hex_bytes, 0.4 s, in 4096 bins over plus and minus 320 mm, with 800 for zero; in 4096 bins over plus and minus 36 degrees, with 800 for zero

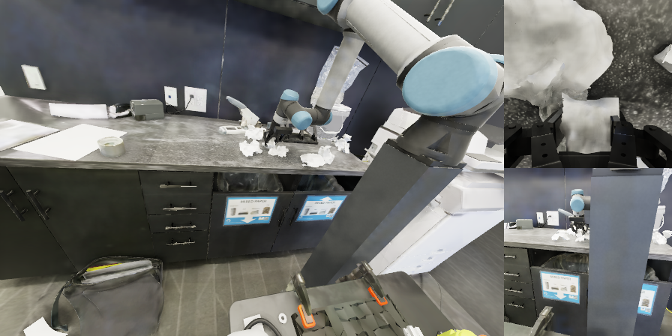R 180 397 911, -7 97 25, -96 0 -27, 35. Camera 431, 10 53 84, 98 -18 0

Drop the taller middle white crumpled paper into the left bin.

8018007BE800800800FDB
